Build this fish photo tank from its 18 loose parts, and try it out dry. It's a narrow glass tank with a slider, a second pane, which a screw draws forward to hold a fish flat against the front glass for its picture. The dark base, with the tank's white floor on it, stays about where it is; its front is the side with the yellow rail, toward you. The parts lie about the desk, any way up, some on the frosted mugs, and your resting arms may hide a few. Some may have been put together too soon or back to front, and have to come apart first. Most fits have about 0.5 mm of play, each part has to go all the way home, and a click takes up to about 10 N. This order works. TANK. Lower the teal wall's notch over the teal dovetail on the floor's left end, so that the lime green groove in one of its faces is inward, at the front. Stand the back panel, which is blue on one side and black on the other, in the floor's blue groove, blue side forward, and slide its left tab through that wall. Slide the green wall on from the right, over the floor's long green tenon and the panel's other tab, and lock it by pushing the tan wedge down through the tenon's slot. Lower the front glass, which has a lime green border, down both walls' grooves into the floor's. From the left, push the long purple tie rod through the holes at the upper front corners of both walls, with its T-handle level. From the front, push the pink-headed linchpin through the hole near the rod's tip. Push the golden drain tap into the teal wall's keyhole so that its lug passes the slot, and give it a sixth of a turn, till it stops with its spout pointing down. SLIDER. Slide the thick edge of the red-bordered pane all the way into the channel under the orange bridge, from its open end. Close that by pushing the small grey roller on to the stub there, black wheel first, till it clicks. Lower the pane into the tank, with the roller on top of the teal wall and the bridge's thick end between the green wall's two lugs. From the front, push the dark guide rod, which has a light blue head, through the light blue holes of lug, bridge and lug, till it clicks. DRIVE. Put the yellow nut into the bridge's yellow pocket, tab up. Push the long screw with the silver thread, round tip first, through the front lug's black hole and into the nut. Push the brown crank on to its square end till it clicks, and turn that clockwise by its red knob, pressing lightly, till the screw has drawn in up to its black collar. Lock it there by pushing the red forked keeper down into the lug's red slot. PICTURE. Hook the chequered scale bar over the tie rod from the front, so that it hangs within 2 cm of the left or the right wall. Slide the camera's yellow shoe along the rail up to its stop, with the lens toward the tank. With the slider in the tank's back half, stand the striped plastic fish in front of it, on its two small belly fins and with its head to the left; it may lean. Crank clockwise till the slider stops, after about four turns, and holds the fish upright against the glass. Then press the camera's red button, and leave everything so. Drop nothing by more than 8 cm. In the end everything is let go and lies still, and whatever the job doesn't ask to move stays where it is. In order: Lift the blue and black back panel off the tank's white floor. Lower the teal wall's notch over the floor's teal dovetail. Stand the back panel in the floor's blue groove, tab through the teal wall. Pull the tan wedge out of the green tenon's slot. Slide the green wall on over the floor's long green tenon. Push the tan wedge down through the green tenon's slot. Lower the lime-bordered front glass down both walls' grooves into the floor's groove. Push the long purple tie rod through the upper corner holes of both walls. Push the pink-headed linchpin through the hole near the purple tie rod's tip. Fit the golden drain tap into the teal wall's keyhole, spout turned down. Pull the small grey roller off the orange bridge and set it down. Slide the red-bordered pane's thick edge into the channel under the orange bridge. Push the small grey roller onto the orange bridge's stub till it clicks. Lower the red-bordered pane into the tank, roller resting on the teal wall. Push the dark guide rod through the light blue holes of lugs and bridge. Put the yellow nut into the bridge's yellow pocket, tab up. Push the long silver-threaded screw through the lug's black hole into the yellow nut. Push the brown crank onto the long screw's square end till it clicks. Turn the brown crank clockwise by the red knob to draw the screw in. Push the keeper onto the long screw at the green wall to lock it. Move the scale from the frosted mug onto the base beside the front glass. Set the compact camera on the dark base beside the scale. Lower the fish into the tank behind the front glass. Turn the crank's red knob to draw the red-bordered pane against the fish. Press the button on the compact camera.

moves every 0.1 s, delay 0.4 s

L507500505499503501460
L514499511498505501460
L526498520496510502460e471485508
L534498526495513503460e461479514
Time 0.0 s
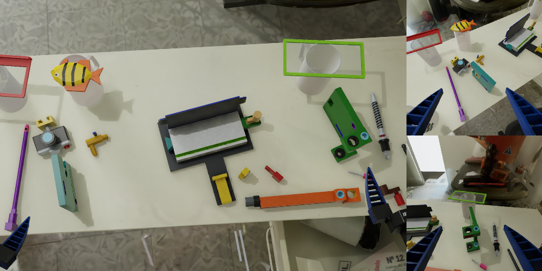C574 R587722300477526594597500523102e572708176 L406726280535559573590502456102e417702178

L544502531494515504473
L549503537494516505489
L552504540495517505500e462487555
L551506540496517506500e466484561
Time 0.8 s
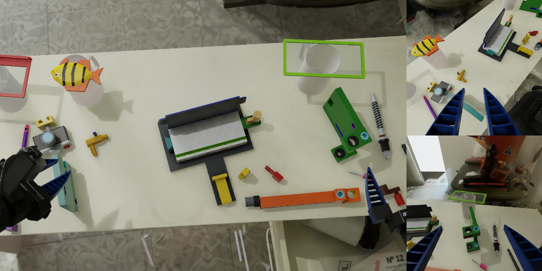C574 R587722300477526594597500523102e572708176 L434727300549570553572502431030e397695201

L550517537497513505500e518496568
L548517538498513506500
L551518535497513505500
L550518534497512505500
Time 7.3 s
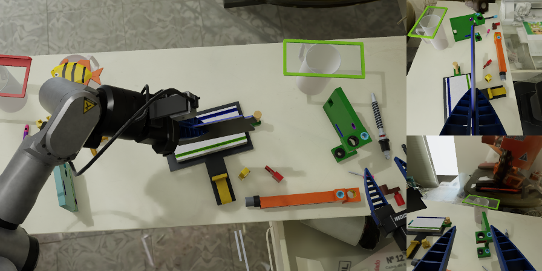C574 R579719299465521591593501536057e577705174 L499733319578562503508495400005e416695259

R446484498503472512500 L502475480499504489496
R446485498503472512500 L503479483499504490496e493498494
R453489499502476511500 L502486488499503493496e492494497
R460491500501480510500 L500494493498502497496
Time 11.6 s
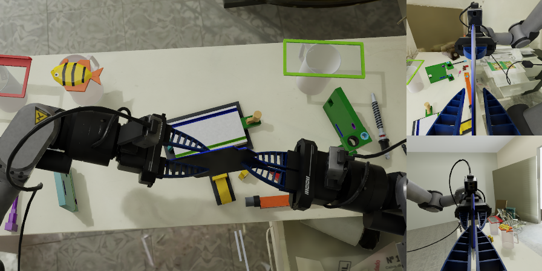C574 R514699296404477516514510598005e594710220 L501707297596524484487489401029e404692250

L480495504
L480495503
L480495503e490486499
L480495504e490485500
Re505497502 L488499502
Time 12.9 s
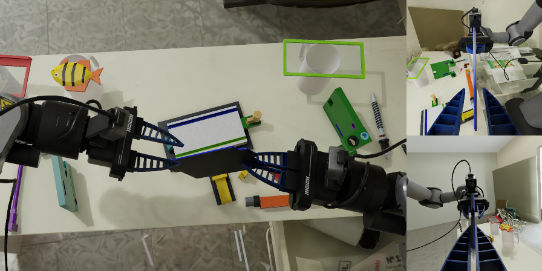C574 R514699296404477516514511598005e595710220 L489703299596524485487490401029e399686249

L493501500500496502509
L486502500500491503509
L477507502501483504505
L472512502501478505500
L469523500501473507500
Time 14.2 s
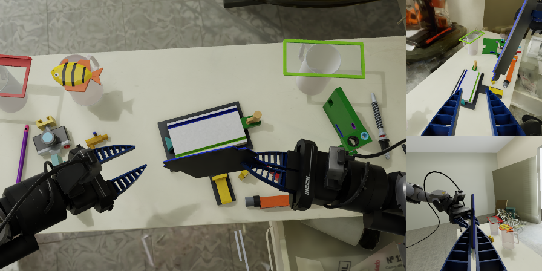C574 R514699296404477516514510598005e596710220 L468720302577536553558498418038e384674211

L474534478506471499500
L472533476507471497500e549547436
L469531476507472497500e552539447
L464533474509472497500
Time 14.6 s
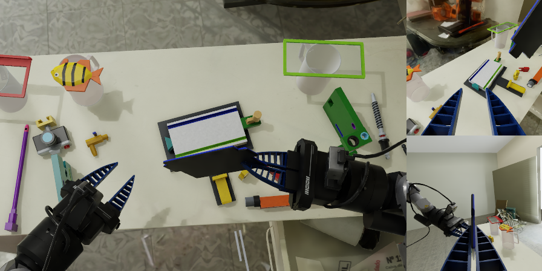C574 R514699296404477516514510598005e596710220 L459733297551534579582506444038e386673201

L463535472511471497500
L467533478511475498500
L472528487511480498500
L476520497510486498500
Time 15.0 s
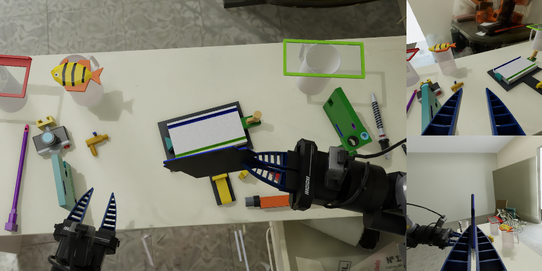C574 R514699296404477516514510598005e596710220 L446745289516522596598507482038e401689182

L481515503508490499500
L487509505505493500500
L492505505504496500500
L496502503502498499500
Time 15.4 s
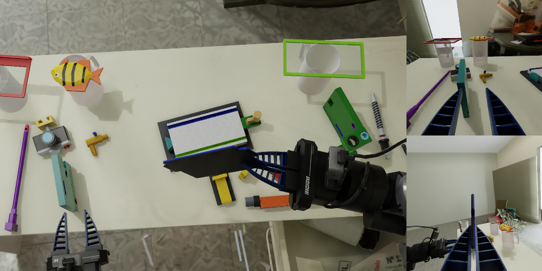C574 R514699296404477516514510598005e596710220 L431757282484506598599503516038e416702179

L499501502
hold
Le507502498
Le507502498
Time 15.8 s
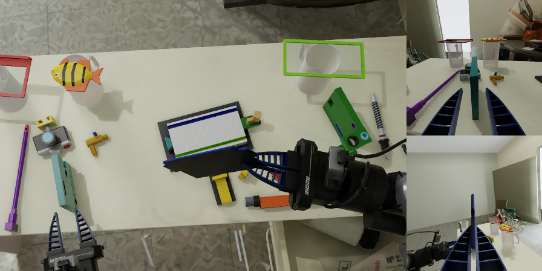C574 R514699296404477516514510598005e596710220 L425760283476500597597501524038e421707183

hold
hold
hold
L500499506
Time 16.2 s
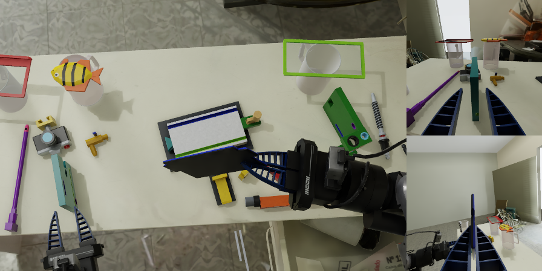C574 R514699296404477516514510598005e596710220 L425760284476500597597500524038e421708183

L498499513501500500500
L496498518
L495500520
L495500516
L497500511
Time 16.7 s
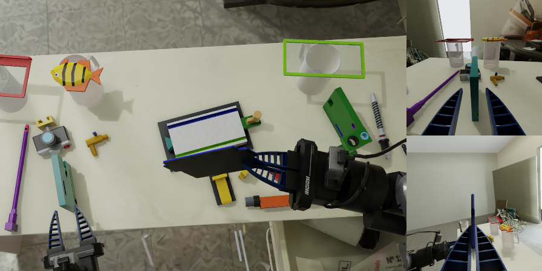C574 R514699296404477516514510598005e596710220 L425760285475500597597500525038e422708183

L498500506
L499500504
L499500502500500500462
L499500501500500500462
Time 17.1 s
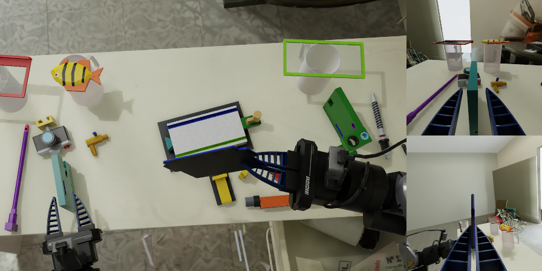C574 R514699296404477516514510598005e596710220 L424760292475499597597499525038e422710187

L500500500500500500477
L500500500500500500487
L500501500500500500487
L500500500500500500487
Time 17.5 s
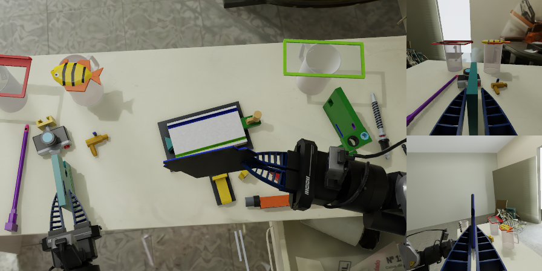C574 R514699296404477516514510598005e596710220 L424760293475499597597499525018e421710187

L500493500
L500485500
L499480500
L497480500
L497487500
L498495499
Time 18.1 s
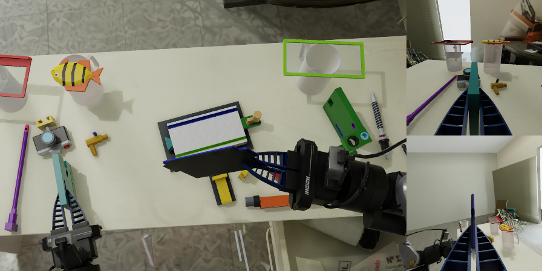C574 R514699296404477516514510598005e596710220 L424759293475500597597499525014e421710186

L498498500
L498498500
L499498500
L499498500
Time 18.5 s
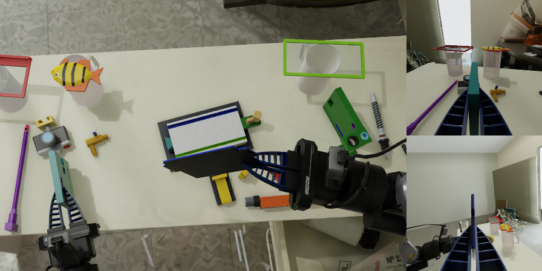C574 R514699296404477516514510598005e596710220 L424753293475499597597498525014e420707183

hold
hold
hold
hold
hold
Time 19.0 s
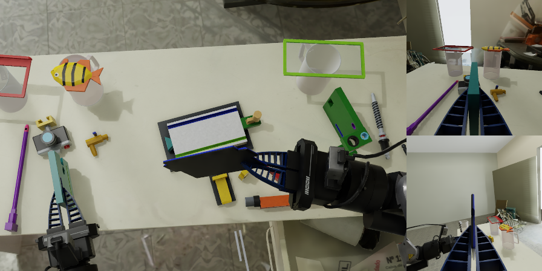C574 R514699296404477516514510598005e596709220 L424753293475499597597499525014e420707183

R508506502499503498495 L502498503497501498490
R515511504498505496495 L504496506494502496490
R527520506496510492496 L506493510491503493490
R536526508495513489495 L509493513488504490490
R539529508495514488495 L511492514488504489490
R538528508495514489496 L512492514488504490490
R532523505495511491496 L512493514490504491490
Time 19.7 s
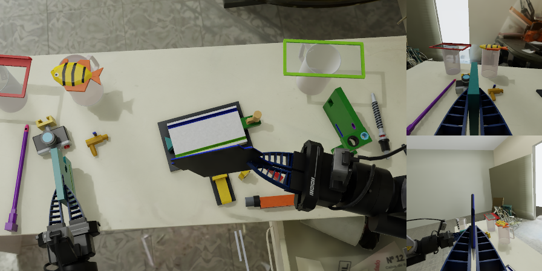C574 R518702297404481522520512597005e598708217 L425752295477507597597497523014e419705182

R526519504496509493495 L513493513492504492490
R517512502498506495495 L513495513492504493490
R511508501499504497496 L515496514492504493490
R506503501 L518495517490505494490
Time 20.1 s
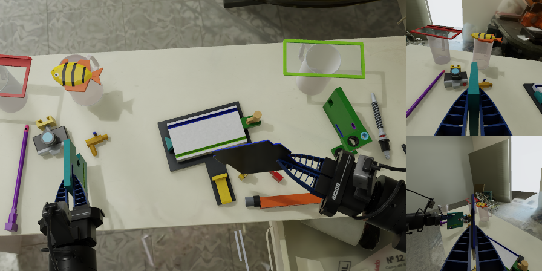C574 R533713300409499541540514590005e604704207 L430751300485528595598489519014e416702179

R502501500 L522494521488506494490
L527493524486505494490e477499556
L529494526484505494490e485501563
L531493527482505495490
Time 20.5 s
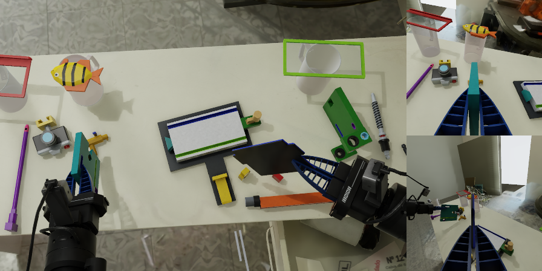C574 R540718301412505548548514586005e605702202 L435750304493543590597482516014e406700190

L528493527481503497490
L530494527478502497490
L534495527475501497490
L539494528474500498490
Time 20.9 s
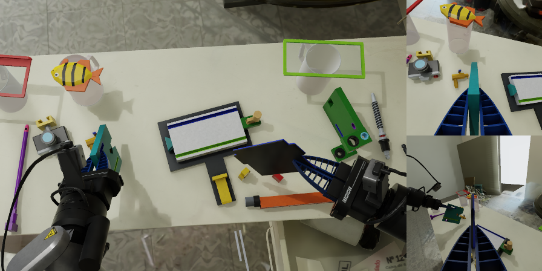C574 R540718301413505548549514586005e605702202 L445750312502565576597479516014e399699213

L541495526474500498490
L539497522477499499490
L535499518479498500490
L531502513483499500490e541473541
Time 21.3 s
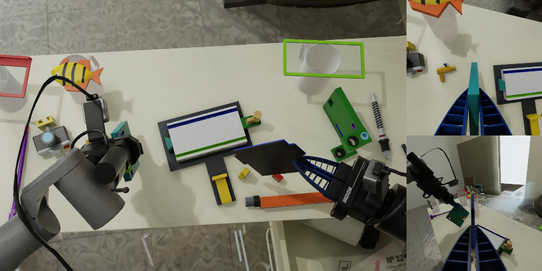C574 R540718301413506548549514586005e605702202 L454750319503585552597484520014e404699241

L527503510487499500490e534473531
L519503507491499501490
L519503505494500500490
L515503503496500500490
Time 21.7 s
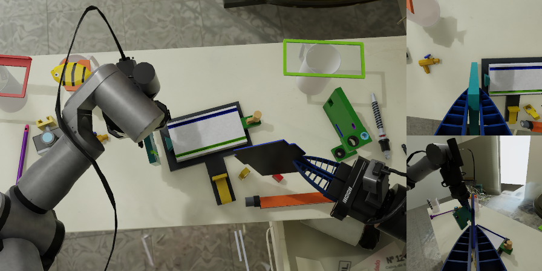C574 R540718301413506548549514586005e605702202 L468750328501599516596495527014e427692268

L512502501497500500490
L509501500e505492505
L507501499e501494503
hold
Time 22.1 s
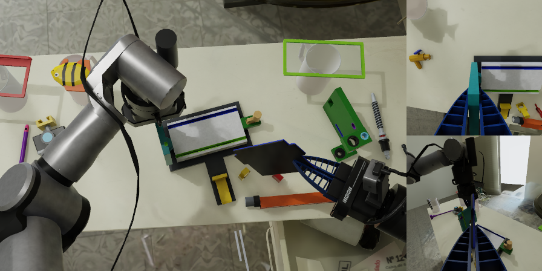C574 R540718301413506548549514586005e605702202 L474751330498600504596501529014e438685276

hold
hold
hold
hold
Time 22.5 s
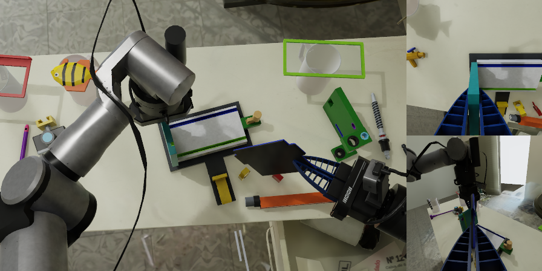C574 R540718301413506548549514586005e605702202 L477752330498600501596501528014e441682278

L501502500500501498490
L501503500
L499502500
L499502501
L500503501
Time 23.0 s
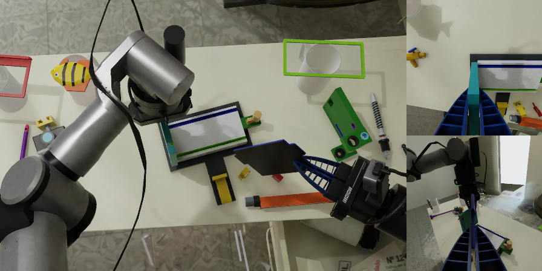C574 R540718301413506548549514586005e605702202 L477752330498600501596501529014e441682278

L500503500e496494502
L501504499e496493502
L497504500
L497504500
